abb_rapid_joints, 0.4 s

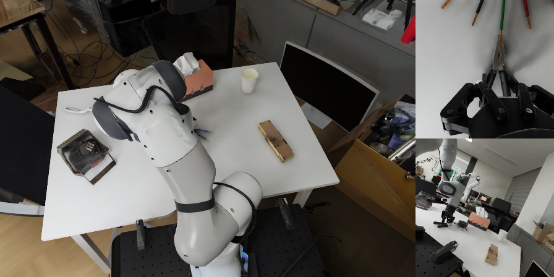R joints 45 40 -22 -134 63 164 150, 442 94 16, 1 -1 -100, -8 -100 1, 52. Camera -303 51 1146, 61 -4 -79, -7 -100 0
MoveAbsJ [45.5,39.9,-22.3,-134.4,63.2,164.2,150.3], vmax, fine, tool0;
g_MoveTo 52.3;

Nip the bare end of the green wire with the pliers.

MoveAbsJ [45.7,39.9,-23.2,-134.3,63.5,162.9,149.6], vmax, fine, tool0;
g_MoveTo 12.7;
